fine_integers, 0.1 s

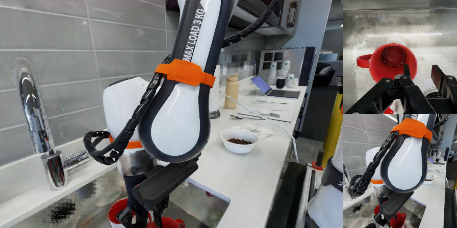R 331 277 -6, -15 0 -99, 0 100 0, 36. Camera 100 446 372, 64 -70 -32, -74 -67 -4
33066,27669,-632,64,-29925,-46,3564

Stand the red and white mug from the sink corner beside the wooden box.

33442,27715,-736,34,-30060,5,3622
